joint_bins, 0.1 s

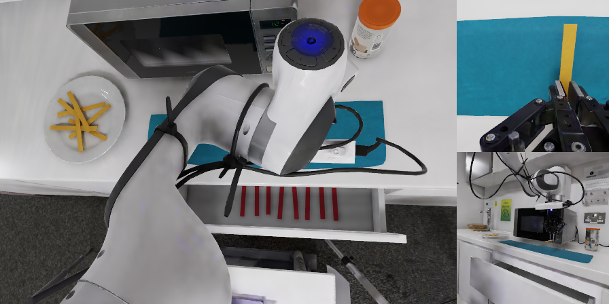R joints -23 -1 -1 -127 2 127 -26, 484 -211 68, 2 1 -100, -1 100 1, 12. Camera 293 -198 714, 20 21 -96, 5 -98 -20

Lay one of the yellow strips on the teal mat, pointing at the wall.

124 135 125 133 130 130 121 0
